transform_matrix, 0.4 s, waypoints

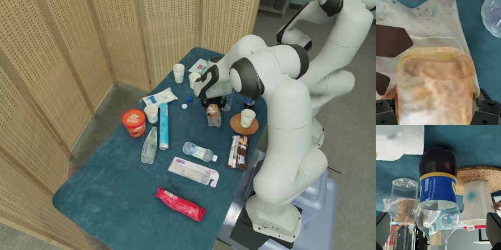R 238 -382 125, 32 75 -57, -92 39 0, 85. L 425 -125 61, -2 -2 -100, -91 -41 3, 54. Camera 106 699 997, 32 -55 -78, -86 -50 0
right matrix: -0.220 -0.921 0.322 0.238 -0.528 0.390 0.755 -0.382 -0.820 -0.004 -0.572 0.125; gripper: 0.085
left matrix: 0.414 -0.910 -0.024 0.425 -0.910 -0.413 -0.016 -0.125 0.005 0.029 -1.000 0.061; gripper: 0.054

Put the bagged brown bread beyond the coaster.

right matrix: -0.219 -0.921 0.321 0.238 -0.528 0.389 0.755 -0.382 -0.820 -0.004 -0.572 0.125
left matrix: 0.422 -0.906 -0.005 0.437 -0.906 -0.422 -0.001 -0.131 -0.001 0.005 -1.000 0.046
